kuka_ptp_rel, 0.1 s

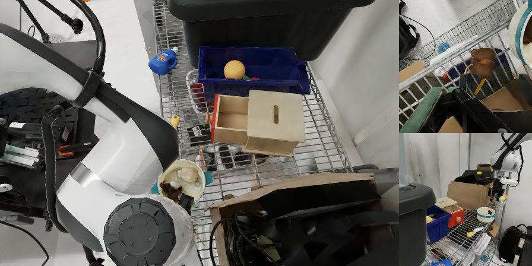R joints -33 47 0 -89 9 134 -14, 597 -359 101, 4 11 -99, 42 90 12, 67. Camera 640 -427 713, 2 45 -89, 100 -7 -1

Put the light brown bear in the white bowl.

PTP_REL {A1 0.01, A2 0.94, A3 0.06, A4 0.30, A5 0.01, A6 0.66, A7 -0.03}
GRIP(66.0)
